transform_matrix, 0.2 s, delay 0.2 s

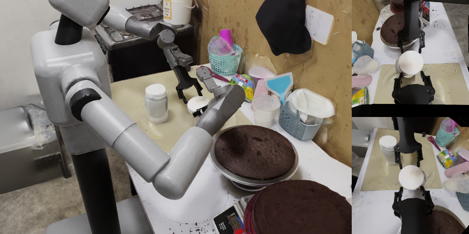R 429 -76 175, 10 71 -70, 99 0 15, 62. L 424 19 176, 16 -70 -69, -99 -9 -14, 61. Camera -55 -967 930, 30 73 -61, 92 -38 0
right matrix: -0.108 0.989 0.102 0.429 0.704 0.003 0.710 -0.076 0.702 0.148 -0.696 0.175; gripper: 0.062
left matrix: -0.039 -0.986 0.163 0.424 -0.706 -0.089 -0.702 0.019 0.707 -0.143 -0.693 0.176; gripper: 0.061

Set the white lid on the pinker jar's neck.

right matrix: -0.145 0.983 0.115 0.457 0.689 0.016 0.725 -0.067 0.711 0.184 -0.679 0.169; gripper: 0.061
left matrix: -0.074 -0.980 0.186 0.455 -0.702 -0.081 -0.708 0.015 0.709 -0.183 -0.681 0.171; gripper: 0.059
